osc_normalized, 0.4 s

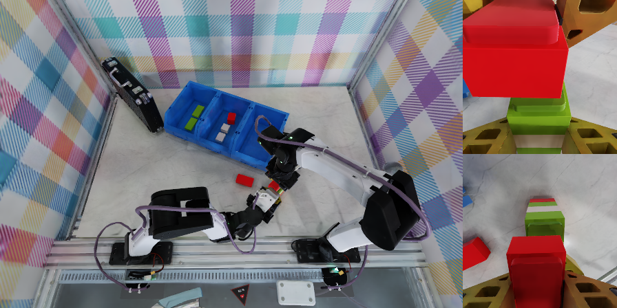R 204 -150 112, 1 0 -100, -72 -70 -1, 31. L 185 -140 49, 70 -67 -25, -69 -72 0, 31. Camera -109 -2 852, 50 1 -87, -1 -100 -1

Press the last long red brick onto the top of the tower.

[0.004, -0.006, -0.014, -0.005, -0.003, 0.015, 1.00, 0.000, 0.000, 0.000, 0.000, 0.000, 0.000, 1.00]
